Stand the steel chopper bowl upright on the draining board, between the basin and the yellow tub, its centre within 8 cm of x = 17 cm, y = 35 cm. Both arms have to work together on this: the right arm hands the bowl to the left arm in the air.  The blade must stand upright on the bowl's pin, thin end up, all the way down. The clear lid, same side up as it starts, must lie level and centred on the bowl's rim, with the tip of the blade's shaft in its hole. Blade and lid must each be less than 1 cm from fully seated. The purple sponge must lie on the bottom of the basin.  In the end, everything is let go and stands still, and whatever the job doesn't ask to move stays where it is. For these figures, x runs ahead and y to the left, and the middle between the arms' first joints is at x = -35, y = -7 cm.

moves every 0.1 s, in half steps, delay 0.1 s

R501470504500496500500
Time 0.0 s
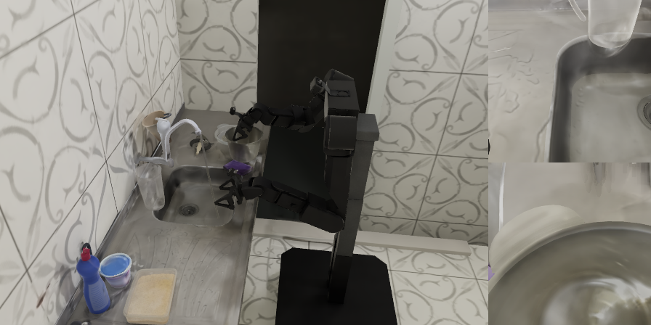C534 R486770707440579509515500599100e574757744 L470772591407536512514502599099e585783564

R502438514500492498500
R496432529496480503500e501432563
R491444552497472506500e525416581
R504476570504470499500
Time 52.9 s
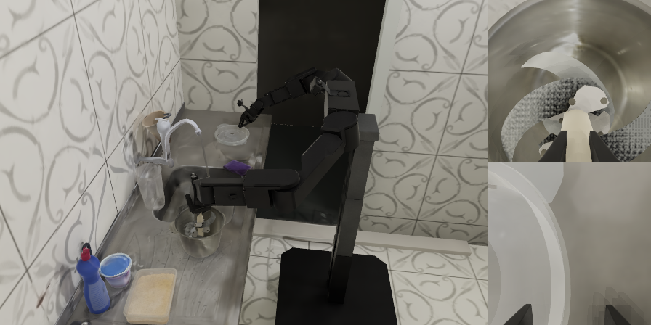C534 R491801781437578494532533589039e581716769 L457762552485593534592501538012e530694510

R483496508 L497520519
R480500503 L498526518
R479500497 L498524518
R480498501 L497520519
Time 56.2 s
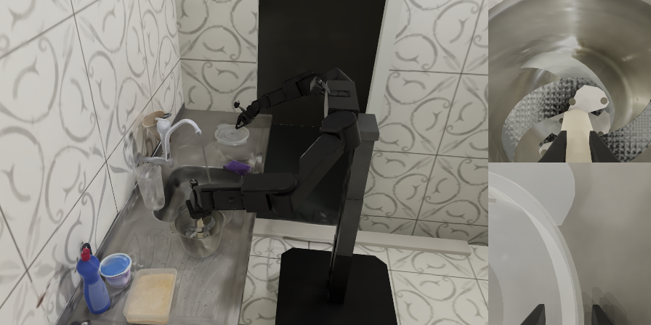C534 R485801780436576493531534589017e577719767 L456770554484593534592501539012e528698512

R510508511502502498484 L500512502
R512510511502502498486 L498510500
R511510509500502498486 L499512496
R511510509500502498486 L499514496
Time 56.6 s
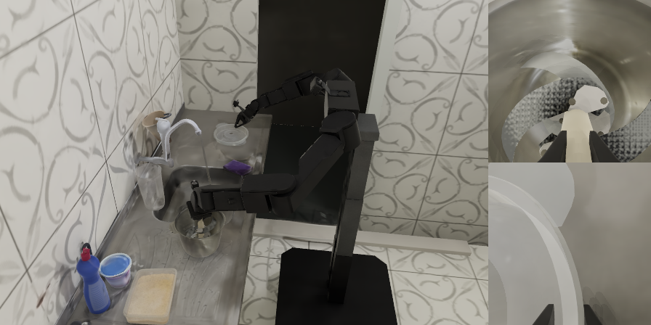C534 R485800780435576493530534589015e576718767 L457771555485593534592501538012e528699512

R511510509 L499514496
R509508509 L497518496
R509508507 L499524494
R507506507 L499518496
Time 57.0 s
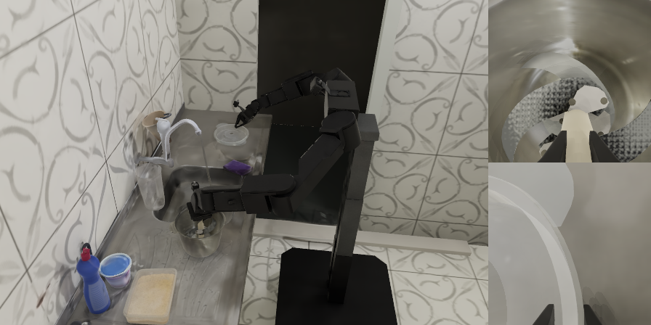C534 R485801780435576493531534589015e577718767 L456774555484593534592502538012e528700512

R507504505 L499514494
R505504505 L499514494
R505504503 L499512494
R505504503 L499506494
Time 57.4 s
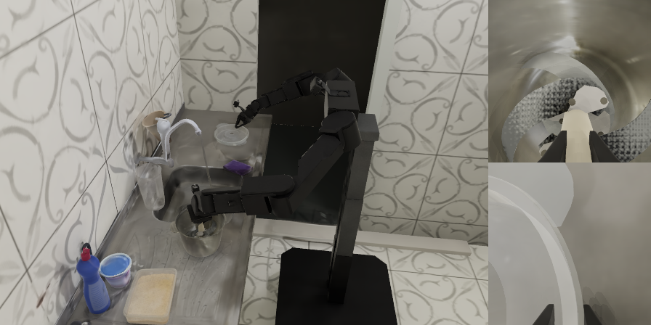C534 R486801781435576493531534589015e577719767 L457776555484593534592501538012e527701513

R505502503 L497504494
R503502504 L497504494
R503502504 L497504494
R503502504 L499502496
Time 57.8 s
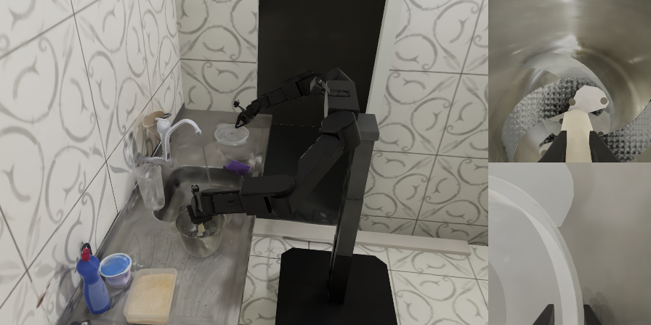C534 R486801781435576493531534589015e577719767 L456776555484593534592501539012e527701513

L499502496
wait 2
L500500498500500498527
L500500498500500498527
L498498500500498500522
L501496504502500500505
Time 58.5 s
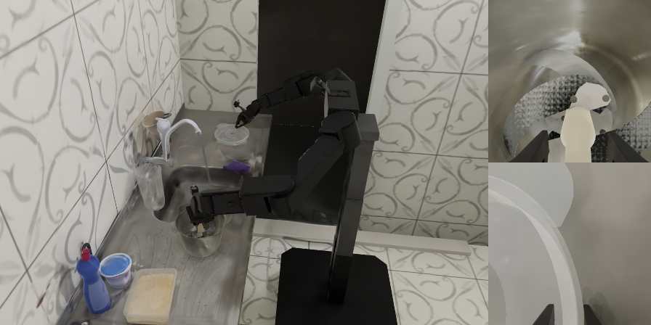C534 R486801781435576493531534589015e577718768 L456776554484593533592501539036e527701513

R499466496 L506468499
R501432494 L505440493
R493408467500492502490 L505414495
R478396442499486508490 L511406490503496504500
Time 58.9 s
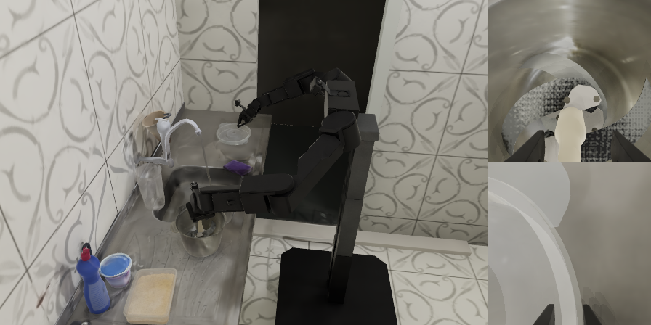C534 R492798784441581498537529588014e580715769 L457768555487593534592499538036e528699512

R458408403496478513490 L523432509505492503500
R448414386494476515490 L530458530506490503500
R452424389494476515490 L543480551508494499500
R462428398496478515490 L546490552508494497500
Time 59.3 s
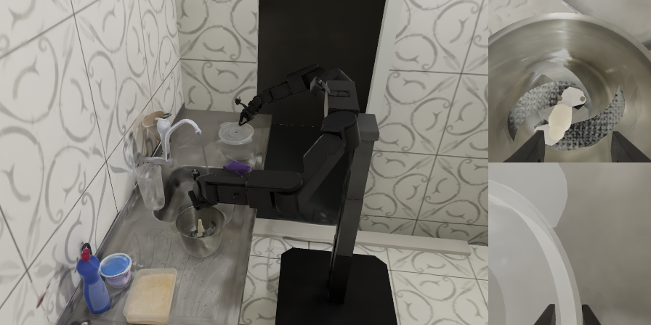C534 R491793769443581491529531591014e583711771 L460759560482591536589499546036e533695508

R463428404498480514490 L549498550508494497500
R462426402498478514490 L549498548508494497500
R462424398496478513490 L549496550510492497500e522512487
R464426400496478513490 L545494550510492497500e519514489
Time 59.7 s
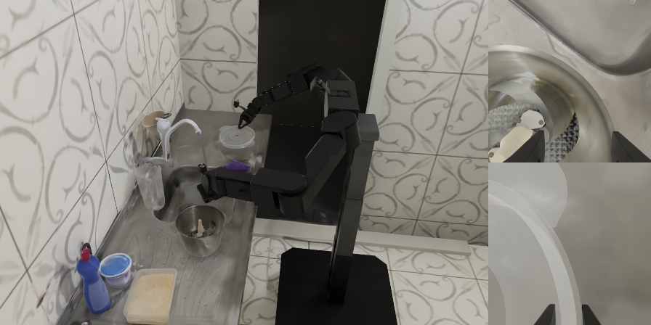C534 R491790757445582486522530593014e583710771 L466759570481590539585495552036e535696507

R464426398498478514490e496502499 L548494552510492497500
R463428394496478515490e492506497 L543490549508492497500
R462428386492478517490 L545490550508492497500
R471444381493476511490 L543492551508492499500
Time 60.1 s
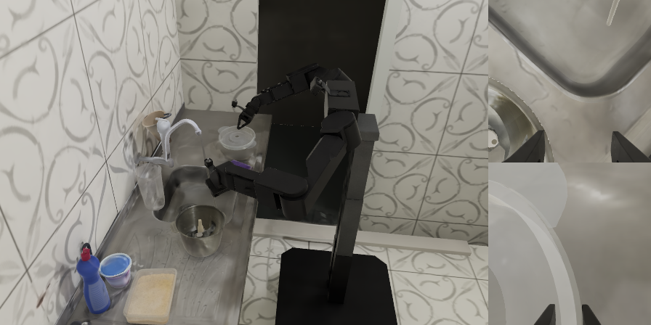C534 R489784745445582483514529595014e582711770 L473759580479588542581491558036e536698506

R472442383493476511490 L544494555510494499500
R470440385494476513490 L542494557510494497500
R466432388494476517490 L537494562510494497500
R469432389494476517490 L536494570512494496500
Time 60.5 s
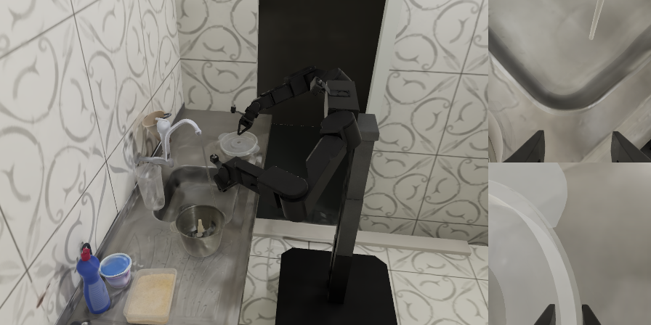C534 R489784730449583477506530595014e579713769 L478758588476587544575487565036e535700507

R473438389494478515490 L533494576512496496500
R472438387494478515490 L532496572512496496500e477536521
R472438387492476517490 L526496573512496496500e473540524
R472436387492476517490e466522485 L524498573512496496500
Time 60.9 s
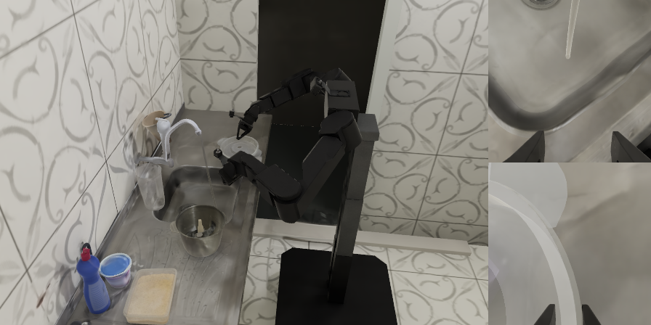C534 R489783716451582472497531595014e574717767 L482759601475584548570481569036e530705511

R475438392494478515490e465522483 L518496572510496499500
R477438390492478515490 L516496571512494496500
R481442392492478515490 L514498571512494496500
R482444396494478515490 L512500571512494496500
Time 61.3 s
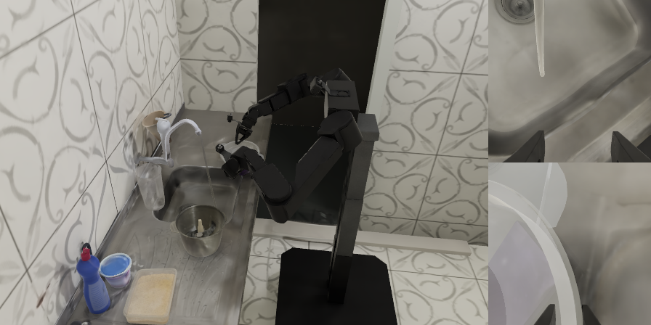C534 R488782702453582467489532594014e568722764 L483759613473581551564476573036e524710517

R481440422494482515490 L511498547508498497500
R480436426492484517490 L510498541506500497500
R481440432494486515490 L503498534506496497500
R479438424494484515490 L504498544508498497500e482532531
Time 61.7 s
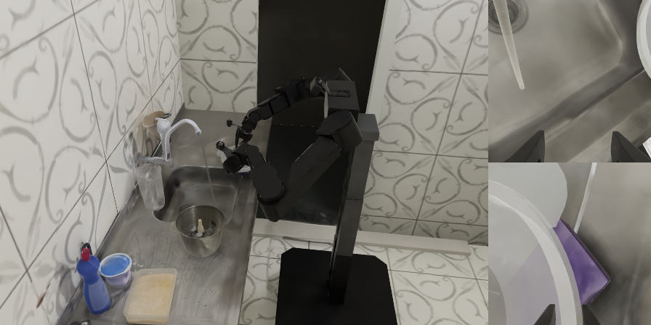C534 R487782693454581464484532593014e564724761 L483759622472580554562473574036e520715523

R481436436494484515490 L504500530506498497500e491526519
R483438450494486515490 L501502520
R482442454496488515490 L498498516502496500500
R481442450496488515490 L497498521
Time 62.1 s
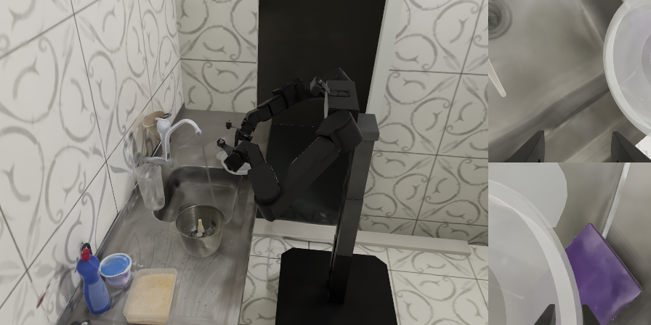C534 R487781687456581462480532592014e561726759 L484759626472579555560470574036e517718527

R483440448494488515490 L499498520504498499500
R482438454494490515490 L496500515
R482440456494490515490 L496502513502496500500
R482440454494488517490 L498502514504496497500
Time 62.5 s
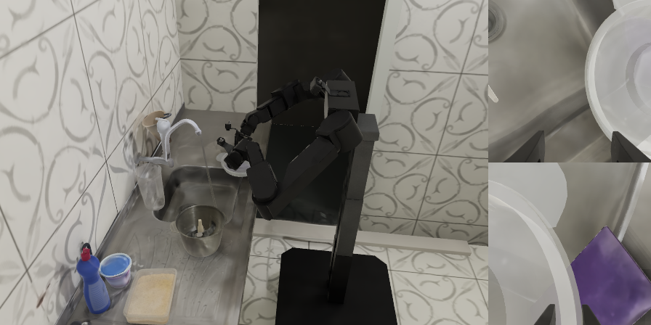C534 R487781683456581461478533592014e559727757 L484759630472578556559468574036e516720530

R484440456494488515490 L500500514
R485442464496490515490 L497500506
R483440468494490515490
R484442472494492515490
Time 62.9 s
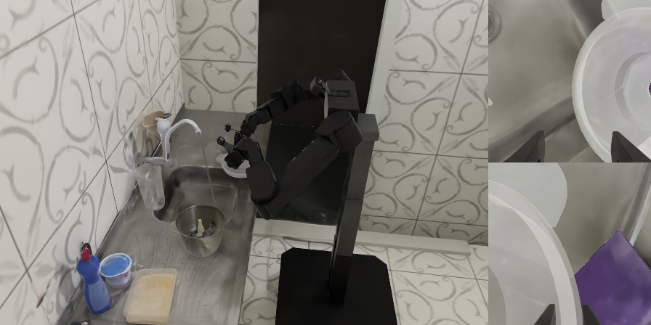C534 R487781681456581460477532592014e557727757 L484760631472578556559467574036e515721531

R484442474494492513490
R486444474496492513490
R484444474496492513490
R489454477495494511490e496500499
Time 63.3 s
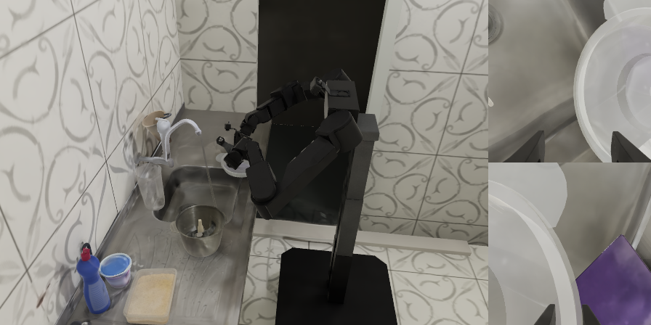C534 R486777680455579459474532591014e557727757 L483759631471577556558467574036e515721531

R494474487497496506490e500506498
R499490492
R504502497
R504504497
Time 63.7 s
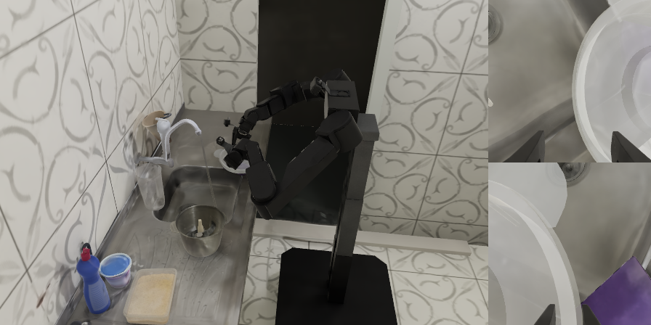C534 R484773678452577457471533590014e556726757 L483759631472577557558467574036e515721531

R504502497
R504502497
R502504500
R502504500
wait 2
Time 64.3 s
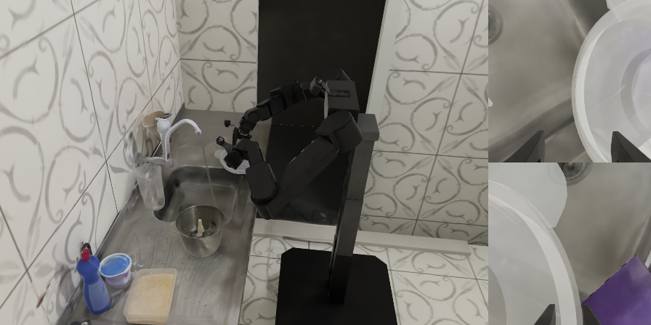C534 R485773678453577457471533590014e556727756 L484759631472577557558467574036e515722531

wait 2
L496518513505500505500
L491534525511500509500
L492550529507500505500
L489544524503500504500
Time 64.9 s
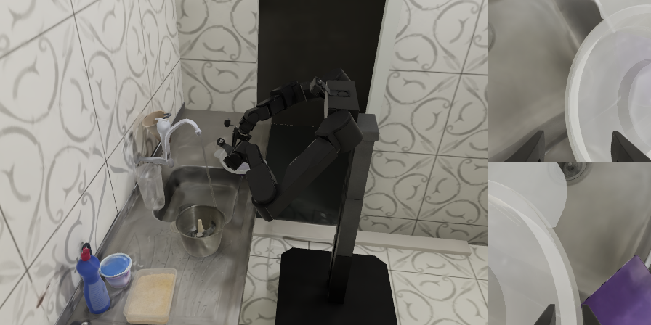C534 R485773678453577457471533590014e556727756 L482764635469573561559464572036e516725533

L485530520503500504500
L493524509
L497524506
L495520509
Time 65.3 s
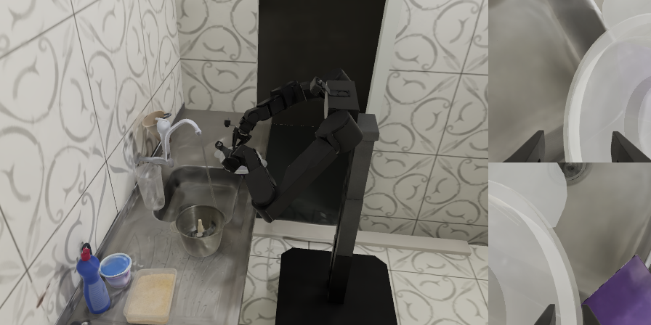C534 R485773678453577457471533590014e556727756 L480767639467571563559464572036e515729536

L495522511
L497522508
L497520506
L497518508
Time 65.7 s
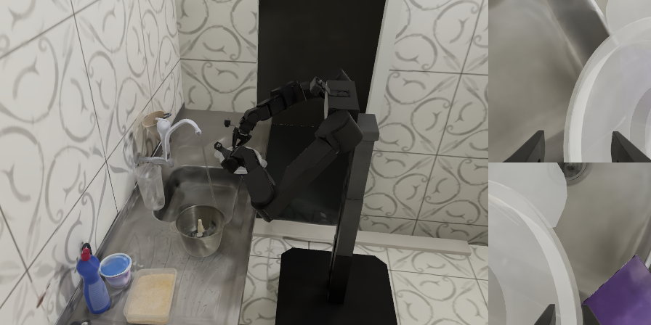C534 R485773678453577457471533590014e556727756 L479770641467571563559463572036e514730538

L497518508
L499516504
L500510500
L502508498
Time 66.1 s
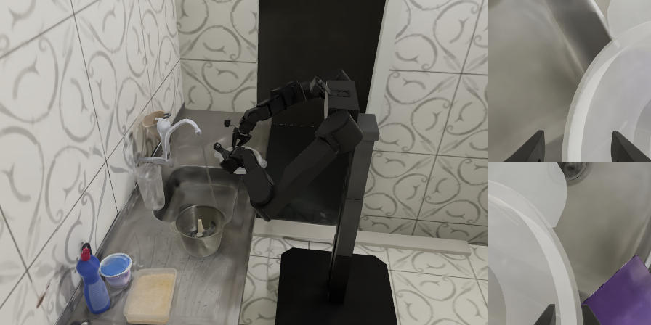C534 R485773678453577457471533590014e556727756 L478771642468571563559463572036e514731539

L504506497
L504506497
L504506499
L504504499
hold
